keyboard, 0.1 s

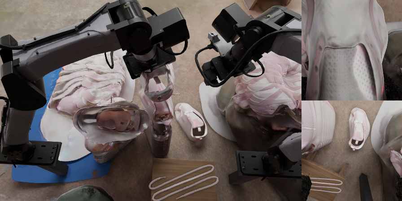R 214 565 376, -9 98 16, 92 2 40, 93. L 4 525 392, 12 91 39, 92 -25 31, 82. Camera 1085, 0 89 46, 100 0 0

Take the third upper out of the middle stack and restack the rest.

R> d6 r5 s3 L> d5 f8 s6 k1 j1 x6
